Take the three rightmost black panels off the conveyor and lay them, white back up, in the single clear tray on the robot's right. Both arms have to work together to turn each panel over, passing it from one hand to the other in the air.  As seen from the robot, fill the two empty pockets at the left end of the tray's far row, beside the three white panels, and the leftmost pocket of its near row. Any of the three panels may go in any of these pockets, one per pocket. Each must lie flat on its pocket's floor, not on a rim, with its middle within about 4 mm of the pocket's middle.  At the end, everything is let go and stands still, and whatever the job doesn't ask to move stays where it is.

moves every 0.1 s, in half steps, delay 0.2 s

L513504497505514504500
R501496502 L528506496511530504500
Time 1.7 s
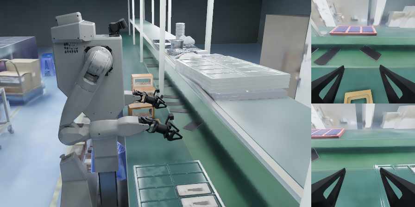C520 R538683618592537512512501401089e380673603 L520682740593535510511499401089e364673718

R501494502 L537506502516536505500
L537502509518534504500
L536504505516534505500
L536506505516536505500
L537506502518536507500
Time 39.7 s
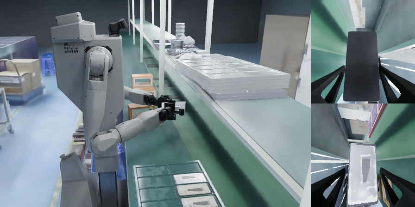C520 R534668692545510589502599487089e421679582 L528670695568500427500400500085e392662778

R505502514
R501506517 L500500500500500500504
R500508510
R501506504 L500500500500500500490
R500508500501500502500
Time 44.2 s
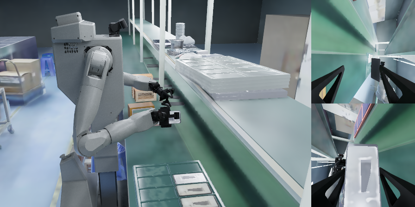C520 R524677662547541578505587451085e411667557 L531676739557541429511410457089e395639801

R482506453479500496500 L508510562519504505500e521446537
R476508443475498494500e477466457 L507516578523506507500e526436543
R484510459483498498500 L509504564518504504500
R483510462484500499500 L515496562517502502500
R477506454478500497500 L509506561518504504500
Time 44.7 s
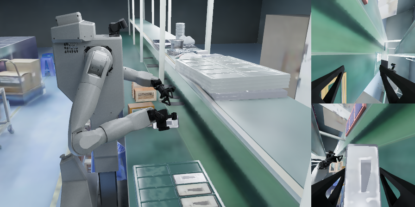C520 R520679650549553570508577437085e408660547 L533679755553555435513419443089e399629809

R472508444474498495500 L505518575523506507500e524450527
R484508459483498498500 L507508558516502505500e521448527
R483510462484498499500 L513496563517502502500
R481508452478500497500 L517496571521504501500
R475512441474498495500 L511512580524504504500
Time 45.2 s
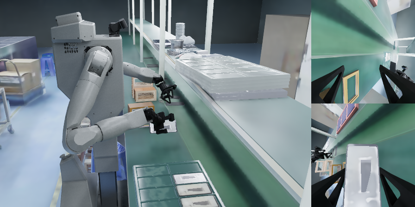C520 R516681639550563560509565424085e404652538 L535680769548566442513429431089e404620814

R482510461483498498500 L505510549514502505500e519466515
R481510462484498499500e484472479 L508510552514502505500e522464516
R481508452478500497500 L514502570521504504500
R475512441475500497500 L524498593525504503500
R480510465484498499500 L514498557514502502500
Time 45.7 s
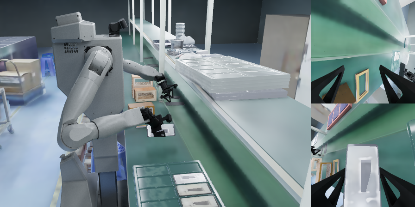C520 R512683628552570548511551415085e401645532 L535685780542575450514440421089e407616816

R481510462483498498500 L509508548512502503500e518482507
R484510449479498496500 L503520556516504505500e520480507
R474516437473498498500 L510520585525504506500
R479514460483500501500 L520494568517500499500
R481512462484500499500e480476490 L520492555514502499500
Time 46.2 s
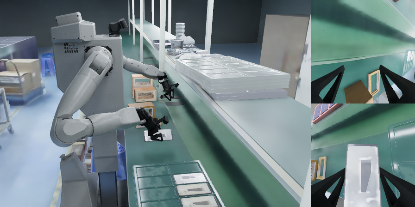C520 R507687615553577535512534407085e396636526 L535690795536585461513454412089e412614816

R484512449479498496500 L509516554516506505500e524492502
R476520436475498497500 L505534575522504509500e532486503
R478518462484500499500 L512514554515502503500
R481520459484500499500e468488504 L520504565518502501500
R487520444479500496500e462490509 L521510570518502501500e531492501
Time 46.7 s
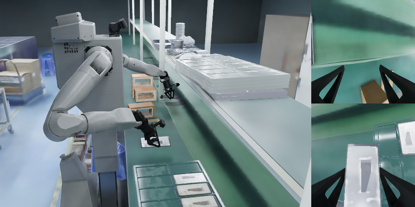C520 R503691603554581522513518403085e391628523 L537694808532590471512466407089e416612817

R479530430476500498500 L513524573519504505500
R478526459487500503500 L515510546512502503500
R486532463491500502500e468500514 L519510544513502500500
R498538451490500497500e464510522 L516520551514504502500
R496548440488502497500 L510538568519504505500
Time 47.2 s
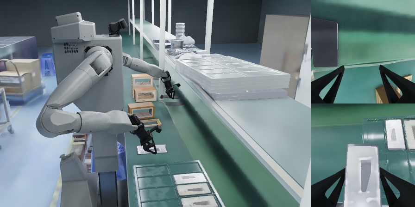C520 R500695592555582512515504401085e385624523 L540697822529594483510479403089e422612816

R489538460493502500500 L508526539512502503500
R498538468e481514517 L510524533511502501500e528498496
R506548468e480526526 L514528547515504503500e535498493
R507558457 L516528566518504504500
R504542466 L521512550513502500500
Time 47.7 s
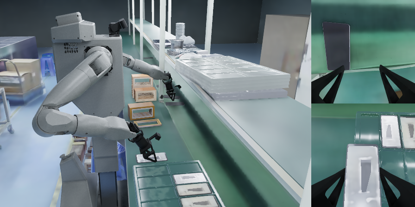C520 R500706582557582509516500401085e380625526 L539707835523597494507493401089e428614815

R506514488e491518517 L517510532509502498500
R507498500e484522525 L510516530508502501500
L503522530510502503500
L504516522507502502500
R504498499 L508510517506500501500e520492497
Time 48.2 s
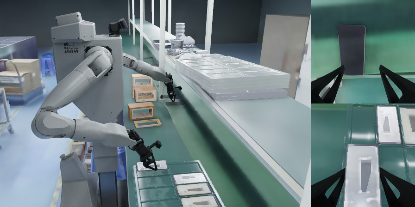C520 R499712578557582507513500401085e376630531 L541711845522597504505503400089e434615813

R504498499e487518520 L508508517506500501500e522490499
R504498499e486520524 L513498517
L516492518506502498500
L508502517
L504508512504502502500
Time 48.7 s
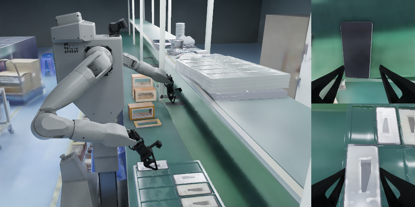C520 R500711577557582507513499401085e374632534 L542713849521597508504507400089e437615812

Re489512516 L500508507
Re489512516 L504502502
hold
L502498503
hold
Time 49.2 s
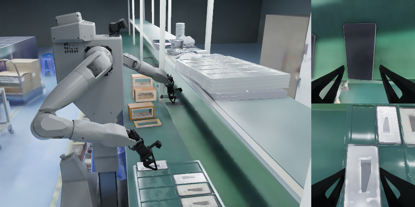C520 R500712577557582507513499401085e373633535 L542714851520597509504508400089e439616811

hold
hold
hold
hold
hold
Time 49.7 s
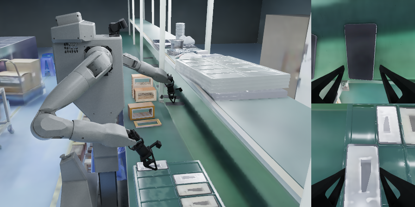C520 R500711577557582507514499401085e373633535 L543714851520597509504509400089e439616811

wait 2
R499506498 L501506502
R500510497 L503512500
R500508500 L502510499
R499510498 L502512496
R500512500e494514515 L502514499
R500510500e492516519 L500512500
R500510500 L500512500
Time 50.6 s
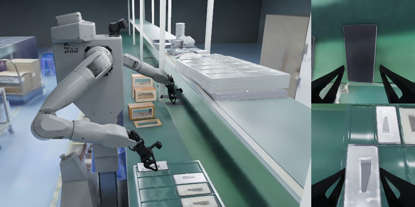C520 R501713577557582507515498401085e373634536 L544716851521597509504509400089e441617810

R497510500 L502514499e509496498
R499508498 L500512500e508492501
R498508501 L504502499
R498506501 L511496501
R500504500e494510512 L506504501
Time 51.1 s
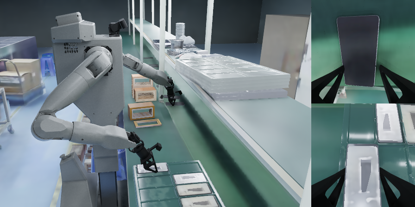C520 R500715576557582507514499401085e372636539 L543720851519598509503509400089e443617809

Re494510515 L500510500
L500510497
L499510498
L497510500
L497512500
